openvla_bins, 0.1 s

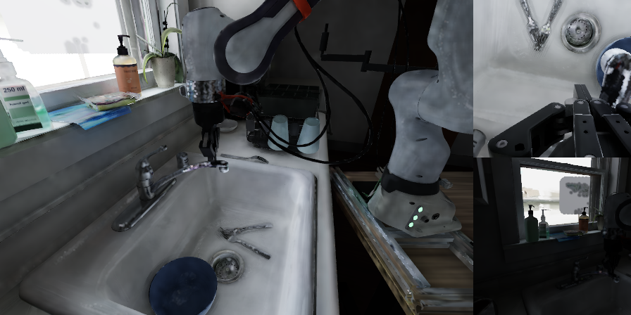R -65 14 600, 2 89 46, -12 45 -88, 1. Camera 433, 0 -88 -47

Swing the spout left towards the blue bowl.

125 134 117 128 134 131 1
